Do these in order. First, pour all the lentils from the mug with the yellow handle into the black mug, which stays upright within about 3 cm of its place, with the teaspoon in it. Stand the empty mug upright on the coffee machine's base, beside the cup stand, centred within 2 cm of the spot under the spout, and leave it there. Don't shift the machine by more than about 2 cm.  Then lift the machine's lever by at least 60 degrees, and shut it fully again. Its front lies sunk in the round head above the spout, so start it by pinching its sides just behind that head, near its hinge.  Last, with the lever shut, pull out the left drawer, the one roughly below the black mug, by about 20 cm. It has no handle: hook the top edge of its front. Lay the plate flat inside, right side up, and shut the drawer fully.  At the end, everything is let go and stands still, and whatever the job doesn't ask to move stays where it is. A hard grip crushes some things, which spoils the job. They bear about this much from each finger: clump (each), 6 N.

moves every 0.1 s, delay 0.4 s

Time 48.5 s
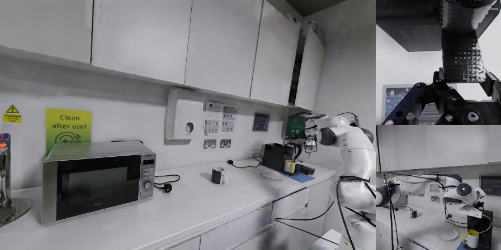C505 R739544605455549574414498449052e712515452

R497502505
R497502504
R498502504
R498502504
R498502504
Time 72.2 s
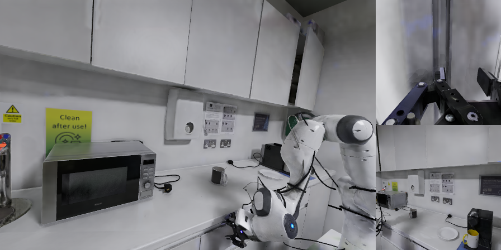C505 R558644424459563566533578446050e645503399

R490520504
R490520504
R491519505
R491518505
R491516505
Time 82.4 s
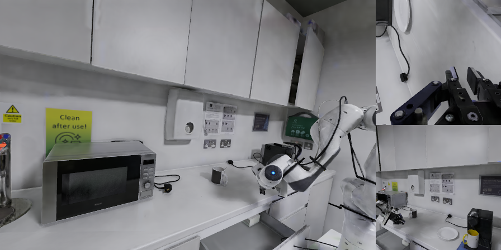C505 R628606480532552579479585452022e688488398

R513506533497502499500
R512506535496503499500
R512506539497503499500
R515505545497504499500
R510506538497503499500
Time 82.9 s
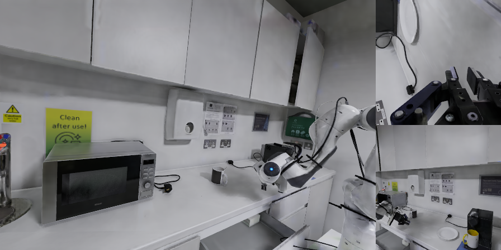C505 R638605491537552577476586454022e689488399

R511507540497503499500
R512507542497503498500
R516506547497504498500
R511507540497503498500
R512507542497502498500
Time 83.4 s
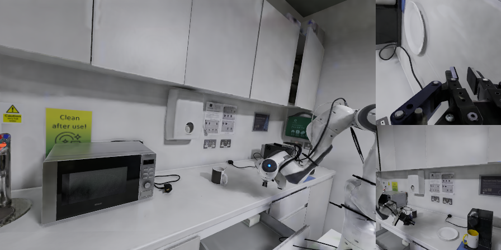C505 R646605502542551575472586457022e688489402

R513508544497502498500
R518508549498503498500
R513508541498502499500
R514510542498502499500
R516513543498502498500
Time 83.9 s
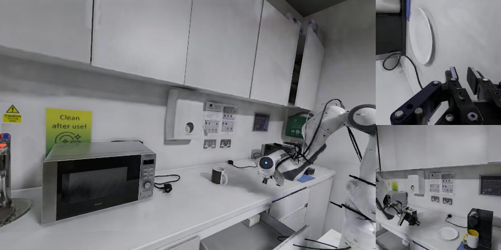C505 R654605513547551572470586459022e684489407

R518514546498503498500
R514513540498502499500
R512514538498501499500
R509514534498501499500
R508513531
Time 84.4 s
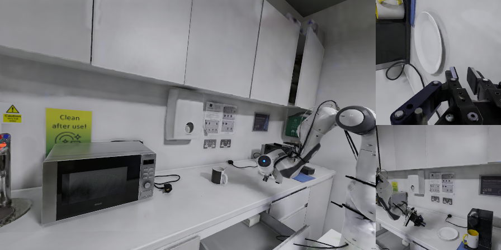C505 R662606525552550569468587462022e681491412

R507512529
R505511527499500499500
R504510524
R503510523
R502510522
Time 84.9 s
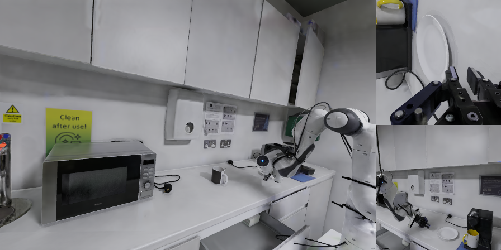C505 R669609533555550567467587462022e676493418

R503509521
R503509521
R501508519
R499507516
R497506515
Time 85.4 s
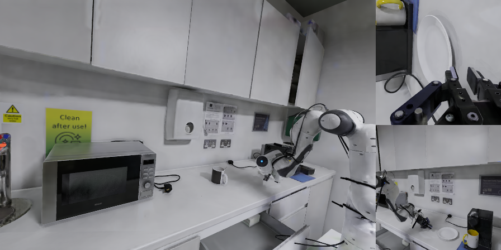C505 R672611537557549566468587463022e674495421

R497506514
R497506513
R497506513
R498505511
R499504508
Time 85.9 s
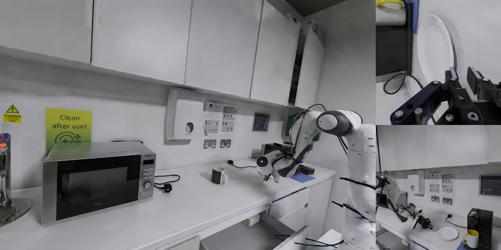C505 R673612539557549566468587462022e673495423

R499502505
hold
hold
R500499498
R500499498
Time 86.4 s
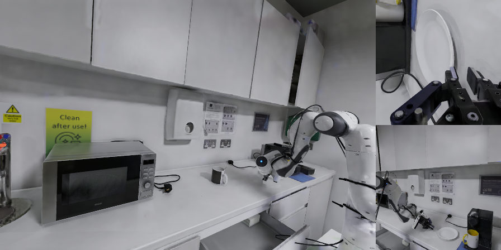C505 R672613542556550566468587462022e672496425

R500499498
R502501500
R504504503
R509510508
R512516513
R513518516
R512518517
R510515517
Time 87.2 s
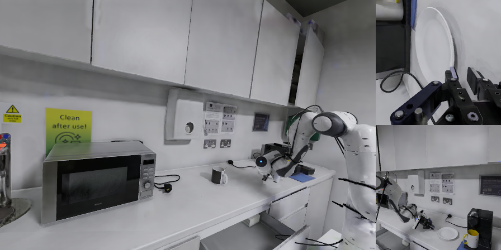C505 R672614543555550567468587462022e671497426

R509512517
R509508517
R509508516
R510508515
R510508514
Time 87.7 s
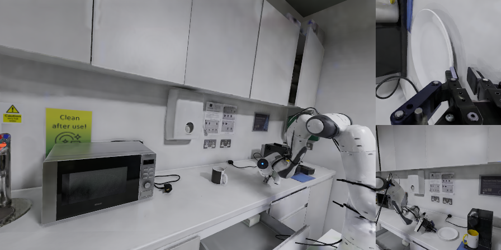C505 R678619548556550567468587462022e669500431

R508508510
R507508509
R506508508
R506508508
R505508507
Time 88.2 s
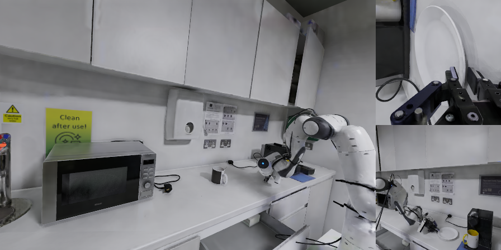C505 R682619553556549567468587462022e668502434

R505508507
R506508507
R505508505
R504508504
R503508502
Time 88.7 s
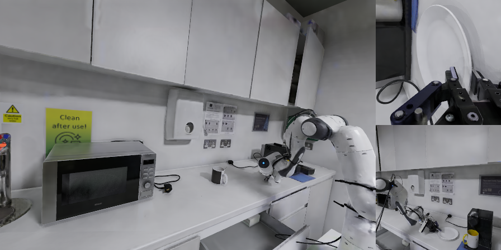C505 R683619556555549567468587463022e668503435

R502508501
R502508501
R502508501
R501508501
R501508500
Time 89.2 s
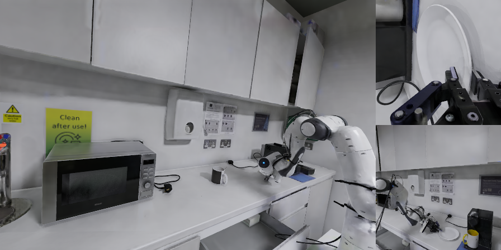C505 R684619557555549567468587463022e668503436

R501508500
R501508500499501500477
R501508500499501500477
R501507500499501500481
R501502501500501500491
R500500499500501500493
R499500498500501500494
R499500498499501500494
R499500498
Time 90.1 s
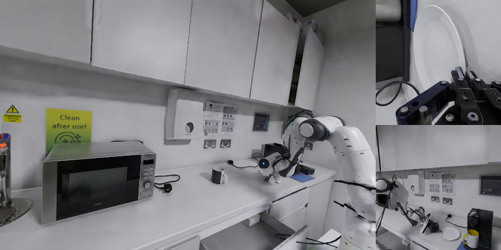C505 R685620557556549567468587462006e668504437

R499500498
R499500498
R499500498
R499496497
R498493496
R497485495
R495477493
R494470492
R493464490
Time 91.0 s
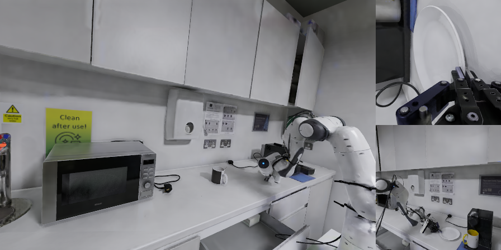C505 R685620557556550566467587463006e668504437

R493460489
R494456487
R496457487
R498460487
R500467487502500497494
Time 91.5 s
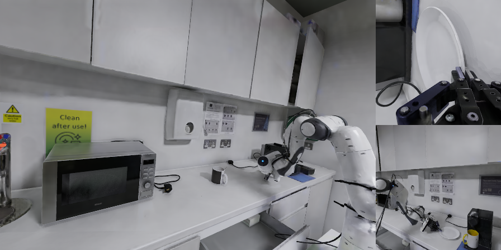C505 R684617557556551565467586461005e669503435

R501473488502501497494
R502477489502501497494
R502478490502501497494
R502478491502501497494
R502478492502501497494
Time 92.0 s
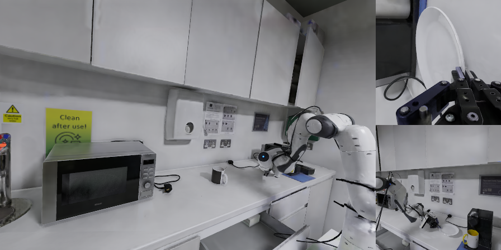C505 R682611556554552566466585460005e672500431

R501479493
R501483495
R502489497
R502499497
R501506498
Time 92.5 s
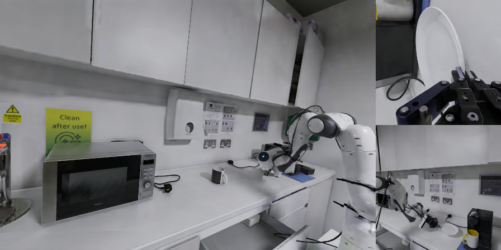C505 R682608555556550566468586461004e673498429

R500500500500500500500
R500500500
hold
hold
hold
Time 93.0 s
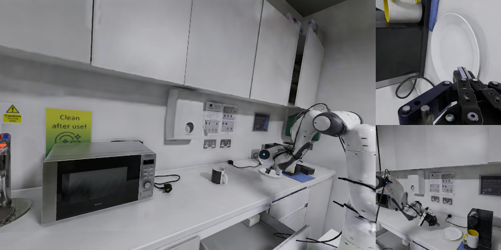C505 R682604553556549566468587462000e675496426

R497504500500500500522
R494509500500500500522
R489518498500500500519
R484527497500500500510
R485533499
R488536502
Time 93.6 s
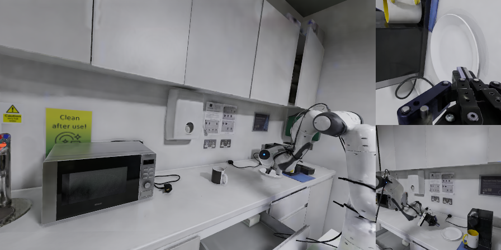C505 R682604553556549566468587462012e675497426

R495534508
R500531513
R503525519503500501500
R504521524503499502500
R506517527503499502500
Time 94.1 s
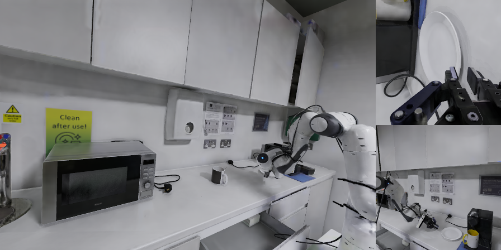C505 R679613550556551565469586460022e671498429

R508515528503499502500
R508513528502499503500
R507512528502498503500
R507511528502498503500
R506511527502498503500
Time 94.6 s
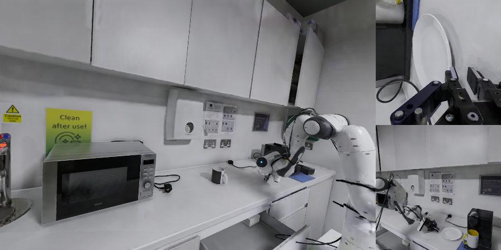C505 R682617552558549565470587461022e668502433

R504511523501498503500
R503511521501498503500
R502511520501498502500
R503511521501498502500
R502511520501497502500
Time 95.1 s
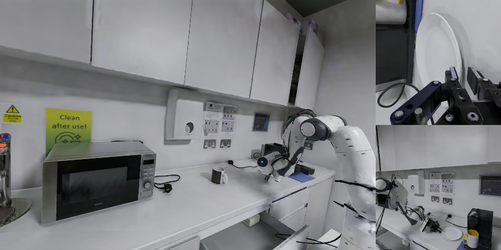C505 R686618557558549565469587462022e668503436

R502511520501497502500
R502511519501497502500
R501511517501498502500
R500510516501498502500
R499510515501498503500
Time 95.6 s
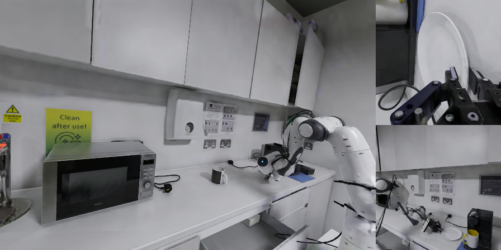C505 R687618560558549565469587463022e668505438

R498510514501498503500
R498509514501498503500
R498509513501498502500
R499509512
R499507508
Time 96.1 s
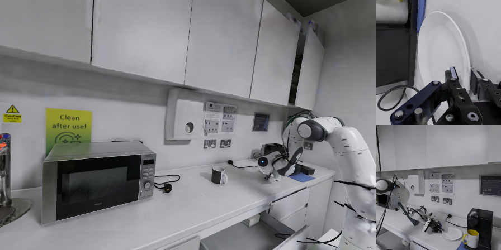C505 R688618561558549565469587462022e667505439

R499507504
R499507500
R499507499
R499507498
R499507498
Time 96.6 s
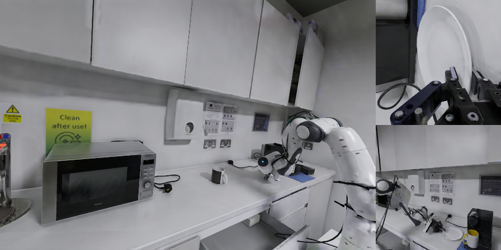C505 R688619565557548567469588463022e667507440

R499507497499500501477
R499507497499500501477
R500506498499500501481
R501501499500500500491
R501501499500500500495
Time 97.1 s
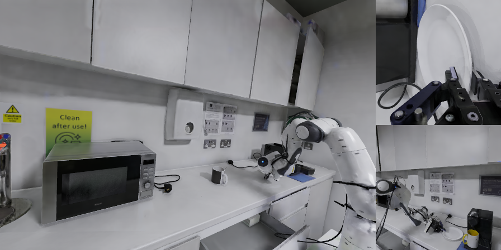C505 R688619565556549567469587463019e667507441

R501500499500500500495
R501500499500500500495
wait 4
R501499499
R501497499
R500493498
R500488498
R500484497
R499480497
R499478497
R499477497
R499477496
R500478496
R500479496
R500479496
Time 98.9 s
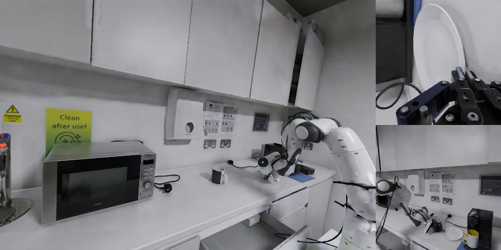C505 R687620565556549567468587463005e667507441

R500480496
R500482495
R501486495
R502491495
R502496496
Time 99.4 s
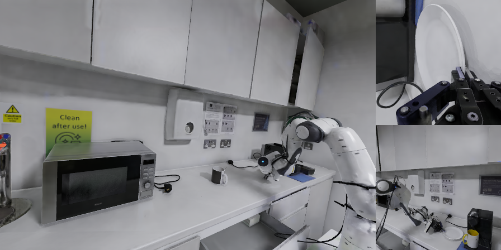C505 R687619565555549567467587463005e667507440

R502499498
hold
R499501502
R498501502
R498501502
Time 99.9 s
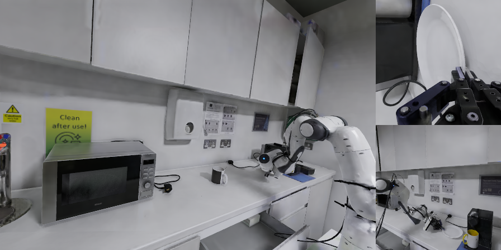C505 R687614563555550567467586462005e670504438

R498501502
R499502502
R500502502
R500502503
R500502503
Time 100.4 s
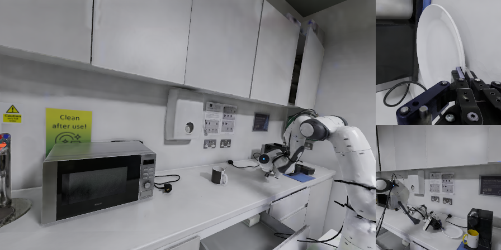C505 R687614563556550567468587462005e669504437

R500501503
R500500503
R500500503
R500499503
R500499503
R499500502
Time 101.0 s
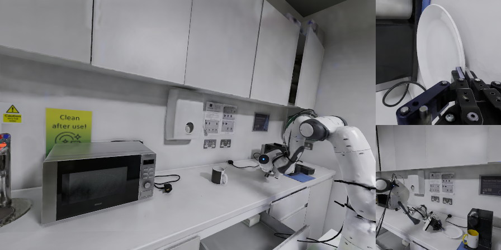C505 R687615563556550566468587462005e669504437

hold
hold
hold
hold
hold
R499498499
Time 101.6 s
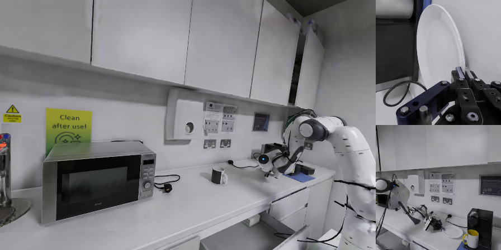C505 R687614564556549567468587462005e669504438

R498496498
R496491495
R495486493
R493479489
R492473485
R490471474498499499495
R488472463496498499495
R485478451495497499495
R483482444495497499495
R484486443494496499495
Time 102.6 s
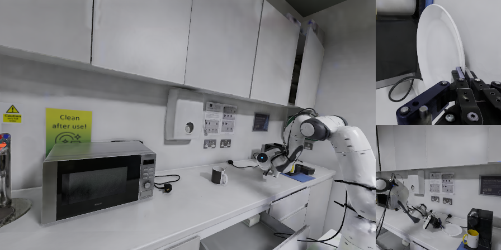C505 R683610564556548568467588465005e670502434

R484488442494496499495
R484488442494496499495
R483488441494496499495
R488489453495496499495
R488488453495495499495
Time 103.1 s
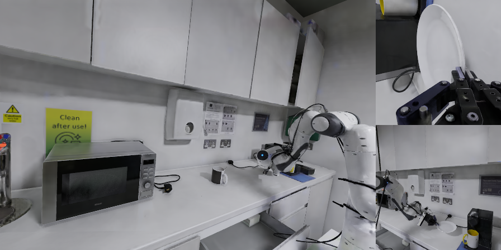C505 R676605550554550568468586461005e674496425

R488488451495495499495
R485488447495495499495
R489489455496496498495
R488488454496496498495
R488488453496495498495
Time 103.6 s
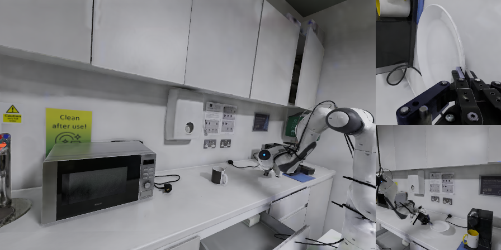C505 R669603536551553567469585457005e681492416

R485488449496495498495
R489488458497495498495
R489487456497495499495
R489487455496495499495
R487487450496495498495
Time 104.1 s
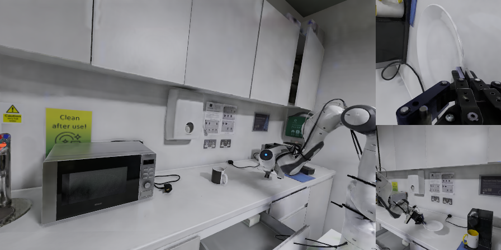C505 R663602524549556567470583453005e686490409

R490488459497495498495
R490488458497494498495
R489488456497494498495
R487487452497494498495
R491488461497495498495
